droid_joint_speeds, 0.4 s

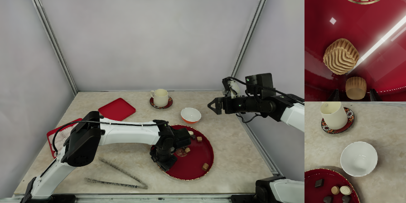R joints 11 63 54 -30 -14 2, 323 -293 237, 69 38 -62, 34 -92 -17, 90. L joints -72 137 112 -63 -2 -27, 155 -45 24, 5 -3 -100, -71 -71 -1, 36. Camera -166 0 666, 77 0 -64, 0 -100 -1

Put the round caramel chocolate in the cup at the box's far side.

[0.00, 0.00, 0.00, 0.00, 0.00, 0.00, 0.00, 0.00, -0.01, -0.01, 0.01, 0.00, 0.00, 0.72]
